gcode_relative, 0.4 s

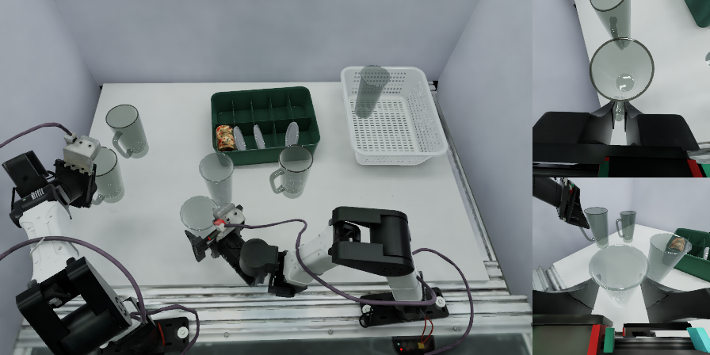R 213 150 138, 79 61 5, 61 -79 -4, 79. L 329 410 159, 77 -18 -61, -36 -91 -18, 13. Camera -181 50 928, 53 -7 -84, -12 -99 1

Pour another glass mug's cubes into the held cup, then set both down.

T1 G91 G1 X0.3 Y-0.3 Z-0.9 A0.0 B0.0 C-0.5 S75.8
T2 G91 G1 X-0.9 Y1.3 Z-12.9 A-0.5 B0.7 C0.1 S0.0
